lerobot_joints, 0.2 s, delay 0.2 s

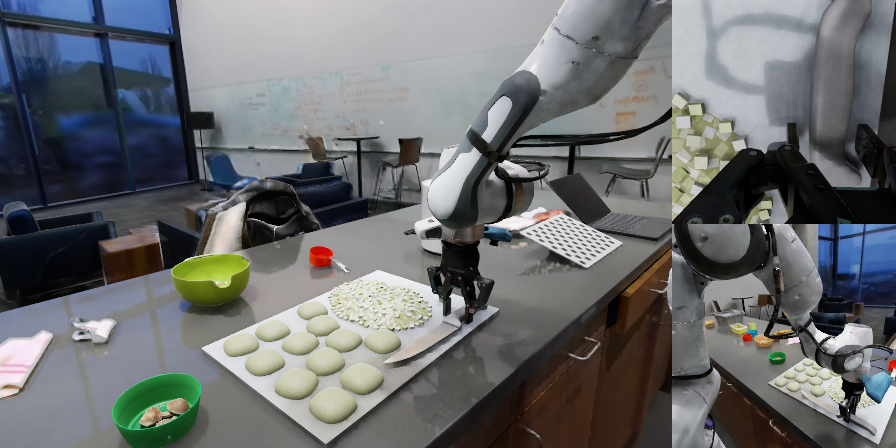R joints -42 8 21 -139 -6 146 -107, 456 -173 24, -1 0 -100, -100 0 1, 48. Camera 51 507 429, 73 -64 -26, -67 -74 -4
{"j1.pos": -42.5, "j2.pos": 7.9, "j3.pos": 21.2, "j4.pos": -139.4, "j5.pos": -5.7, "j6.pos": 146.3, "j7.pos": -107.2, "grip.pos": 54}

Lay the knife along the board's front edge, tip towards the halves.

{"j1.pos": -43.7, "j2.pos": 1.1, "j3.pos": 20.8, "j4.pos": -136.2, "j5.pos": -1.1, "j6.pos": 136.9, "j7.pos": -112.5, "grip.pos": 54}
